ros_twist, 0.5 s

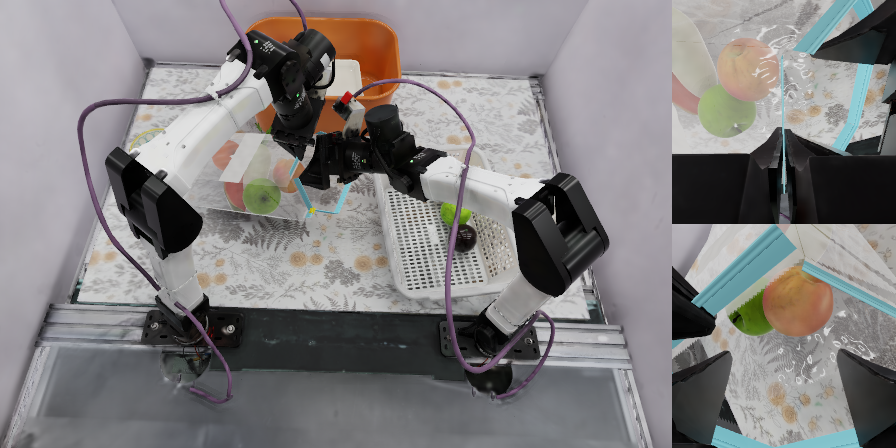R 294 65 162, 32 85 -42, 66 -52 -54, 87. L 297 93 224, 29 -13 -95, -30 -95 4, 1. Camera -180 20 853, 46 0 -89, 4 -100 2

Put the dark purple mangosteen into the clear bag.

right_twist: {linear: {x: -0.037, y: -0.106, z: 0.082}, angular: {x: -0.03, y: 0.00, z: -0.03}}
right_gripper: {position: 0.088}
left_twist: {linear: {x: 0.000, y: 0.000, z: 0.000}, angular: {x: 0.00, y: 0.00, z: 0.00}}
left_gripper: {position: 0.000}
